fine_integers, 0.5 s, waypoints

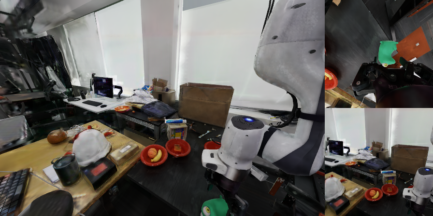R 356 206 93, 0 0 -100, -94 34 0, 83. Camera 324 527 565, 70 -62 -36, -66 -75 1
35650,20641,9288,-18038,25708,69,8278

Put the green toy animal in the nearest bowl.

35704,20500,2055,-18021,25733,75,8313
